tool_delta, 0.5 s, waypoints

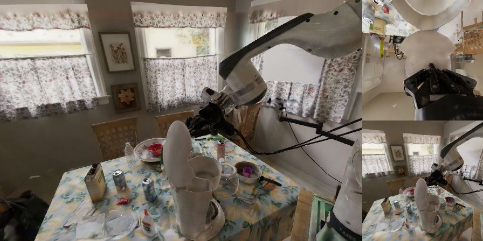R -10 250 474, -77 42 -47, 53 2 -85, 0. Camera 722, -2 36 93, 100 7 0

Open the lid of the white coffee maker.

R489490546499501502500
